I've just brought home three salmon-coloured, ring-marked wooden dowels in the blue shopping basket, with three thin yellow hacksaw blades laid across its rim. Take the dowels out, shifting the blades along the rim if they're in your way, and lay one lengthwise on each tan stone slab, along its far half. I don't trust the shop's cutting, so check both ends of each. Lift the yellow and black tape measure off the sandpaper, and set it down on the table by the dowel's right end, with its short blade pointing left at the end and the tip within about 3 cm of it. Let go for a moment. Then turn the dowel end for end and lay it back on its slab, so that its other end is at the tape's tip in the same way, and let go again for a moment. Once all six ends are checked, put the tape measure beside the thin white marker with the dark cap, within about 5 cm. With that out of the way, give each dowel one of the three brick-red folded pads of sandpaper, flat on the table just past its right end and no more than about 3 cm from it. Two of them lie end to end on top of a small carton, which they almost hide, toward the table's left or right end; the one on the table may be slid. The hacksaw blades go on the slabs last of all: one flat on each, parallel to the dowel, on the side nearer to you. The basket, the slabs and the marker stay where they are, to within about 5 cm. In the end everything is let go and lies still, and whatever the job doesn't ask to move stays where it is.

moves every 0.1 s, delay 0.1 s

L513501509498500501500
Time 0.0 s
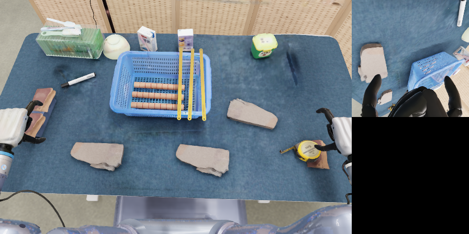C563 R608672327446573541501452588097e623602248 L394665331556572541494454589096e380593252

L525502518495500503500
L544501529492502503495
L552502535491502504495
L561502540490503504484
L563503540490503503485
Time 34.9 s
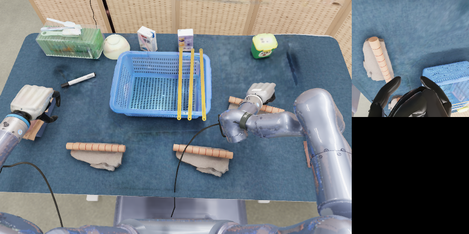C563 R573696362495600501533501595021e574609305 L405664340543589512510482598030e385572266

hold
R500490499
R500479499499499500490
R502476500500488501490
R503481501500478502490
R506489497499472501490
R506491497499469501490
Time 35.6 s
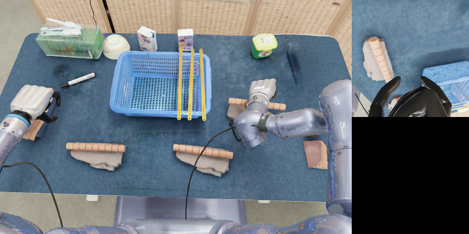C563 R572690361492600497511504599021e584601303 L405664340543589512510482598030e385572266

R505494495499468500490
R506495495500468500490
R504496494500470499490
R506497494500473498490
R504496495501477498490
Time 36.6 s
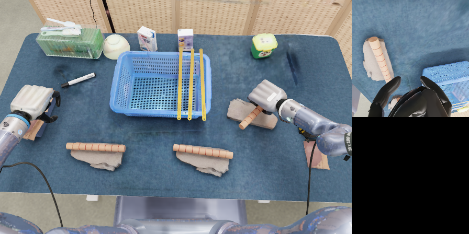C563 R572687355496599490430504572021e611590282 L405664340543589512510482598030e385572266

R501497498503475496490
R498496497503470496490
R496504497503472497490
R496511497502475498490
R495521496501485500490
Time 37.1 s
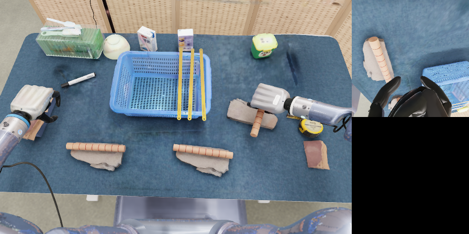C563 R573688354503600492408506538021e607591287 L405664340543589512510482598030e385572266

R495525498501493500490
R496519497
R499509499
hold
hold
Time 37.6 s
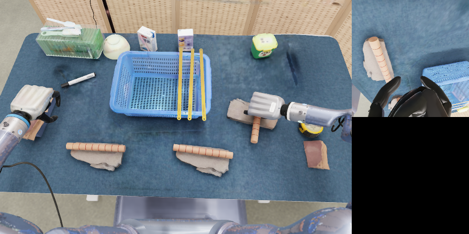C563 R572696353505600493405506529021e604601290 L405664340543589512510482598030e385572266

hold
hold
R499499500500500500519
R499498500500500500519
R499498500500500500510
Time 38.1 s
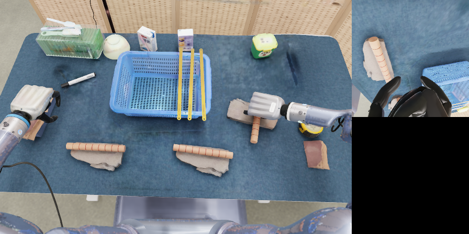C563 R571697352504600493405506529025e604601290 L405664340543589512510482598030e385572266

R501498502
hold
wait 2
R500487501
R499475501
R500475500498512500500
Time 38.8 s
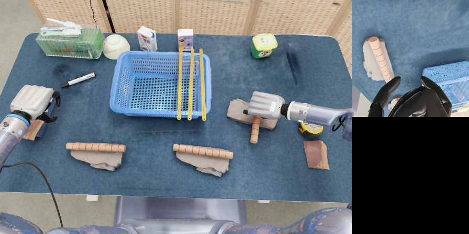C563 R571693352504600493405506529028e605598289 L405664340543589512510482598030e385572266

R500482497496522499500
R502490493493529500500
R506494493492532501500
R508498492490529504505
R508499492489525507505
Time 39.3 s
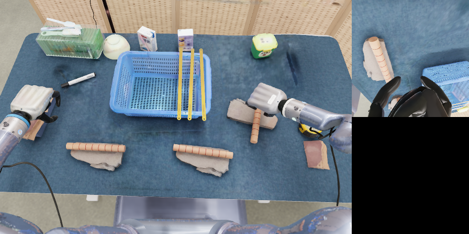C563 R571686351500599485423510563029e611585282 L405664340543589512510482598030e385572266

R509499496491523507500
R508499496492523508500
R506499496493524508500
R505498498494525506500
R502498499494527505505
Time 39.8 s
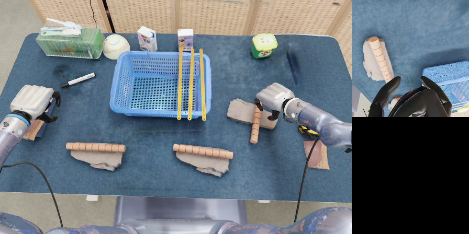C563 R576686349480595475453513587030e609582283 L405664340543589512510482598030e385572266

R501498499495529504505
R500499498496531504500
R499501496496532504500
R498501495496534504500
R496501494496535504500
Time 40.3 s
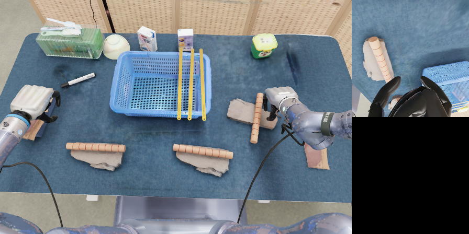C563 R577685348461591484504519598032e596577294 L405664340543589512510482598030e385572266

R495501493497537504500
R495501493498539504500
R494502492499540504500
R494503491500541505500
R494504490501541504500
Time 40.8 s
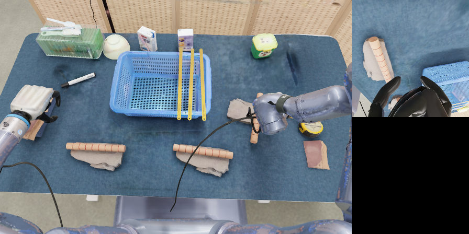C563 R575686345451586513564525573032e580579303 L405664340543589512510482598030e385572266

R495504490501541503500
R494504489502540503500
R494504489503541503500
R494505489502537502500
R495504490502533502500
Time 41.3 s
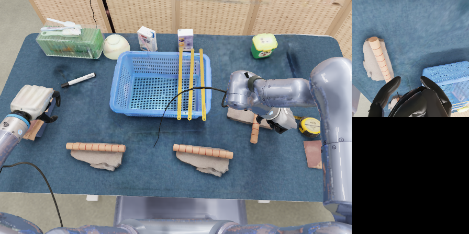C563 R573687341470582549595527514032e570588307 L405664340543589512510482598030e385572266

R496503491501527501500
R496503493501522500500
R497502495500512500500
R498502496499503500500
hold
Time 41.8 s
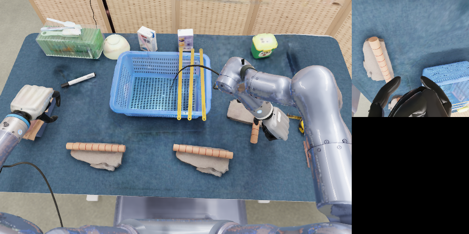C563 R571688339489580559593529479032e564595308 L405664340543589512510482598030e385572266

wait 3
R498508500
R495515500
R494518500
R494518501
R496514501
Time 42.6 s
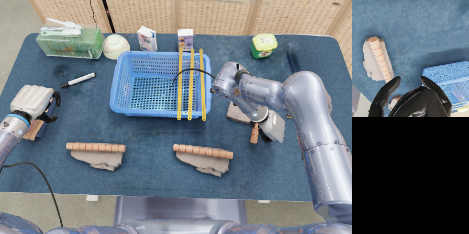C563 R569693338489580559594528479032e562599308 L405664340543589512510482598030e385572266

R497509500
R500504500500500500472
R500502501500500501472
R500501501500500500488
R501501501501500500490
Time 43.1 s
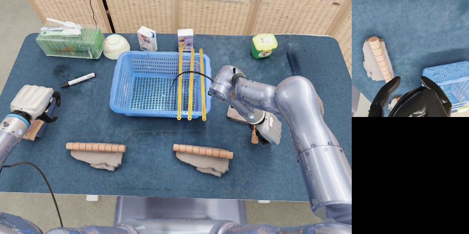C563 R568696339489580558593528479022e560602308 L405664340543589512510482598030e385572266

R500501500501500500490
R500501500500500501490
hold
hold
hold
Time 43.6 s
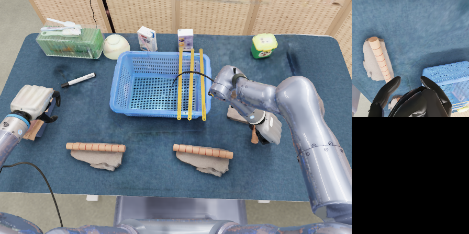C563 R569696339489580559593529479022e561601308 L405664340543589512510482598030e385572266

hold
R500489500
R501478501500499500490
R507477507500487498490
R510482512499476497490
R513488516500470497490
R515491518501467497490
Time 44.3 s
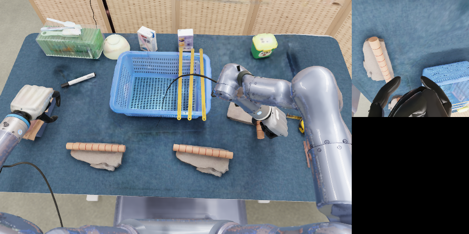C563 R571689341477581553596527500022e566594308 L405664340543589512510482598030e385572266

R516494518501466496490
R516494518502467496490
R514494518502467496490
R514494517503466496490
R514496517505466496490
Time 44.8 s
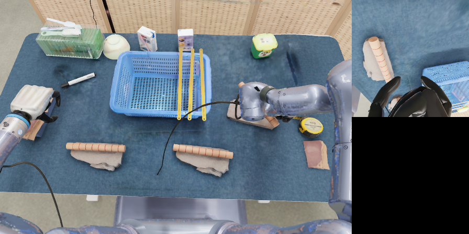C563 R577687349455583533580521556022e579586305 L405664340543589512510482598030e385572266

R514497515506467495490
R513499513507469496490
R511500512507471496490
R510506508507476497490
R507511507506480498490
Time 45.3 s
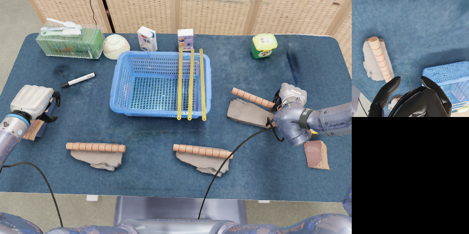C563 R583686357448584515540508591021e593585298 L405664340543589512510482598030e385572266

R505521502504488499490
R501529500502494499490
R498523498
R498511500
R499502501
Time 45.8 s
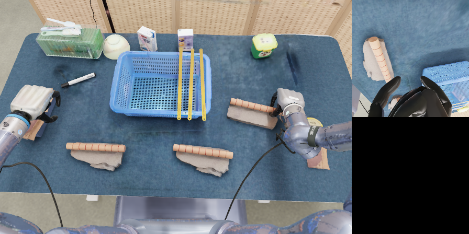C563 R585696358448585511526503597021e599595295 L405664340543589512510482598030e385572266

hold
hold
hold
R499500500500500501519
R499499500500500501519
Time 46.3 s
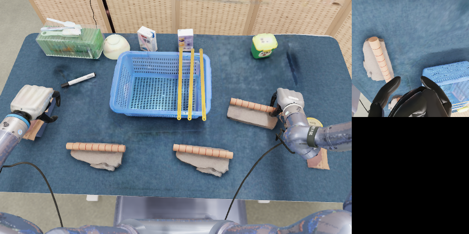C563 R585696358448584512526503597022e599595295 L405664340543589512510482598030e385572266

R499499500500500500510
hold
hold
hold
hold
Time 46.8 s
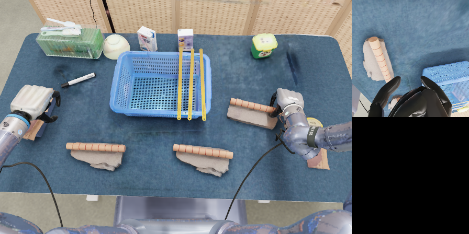C563 R585696358448584511526503597028e599594295 L405664340543589512510482598030e385572266

R500487501
R501475501
R509475499500497500510
R516481494499495500510
R532490486498491499535
R541494481499487499532
